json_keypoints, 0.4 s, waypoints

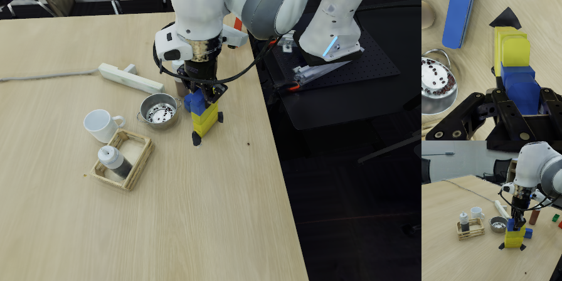R 492 237 153, 0 2 -100, -68 73 2, 32. Camera 548 592 621, -10 -44 -89, -98 21 1
{"arm": {"points": [492.9, 234.6, 273.0, 509.8, 218.3, 152.5, 474.8, 256.1, 153.5]}}

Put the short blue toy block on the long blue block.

{"arm": {"points": [489.2, 234.2, 248.4, 496.6, 230.0, 128.3, 482.9, 244.7, 128.6]}}
